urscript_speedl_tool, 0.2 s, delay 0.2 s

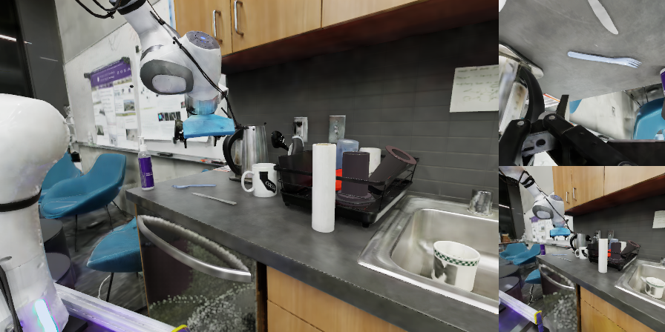R -160 82 777, -19 74 65, -96 1 -29, 89. Camera 394, -1 19 98, 100 3 0

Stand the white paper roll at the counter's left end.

speedl(in_tool([0.043, -0.101, -0.102, 0.25, 0.17, 0.33]), a=5)
rq_move(0)
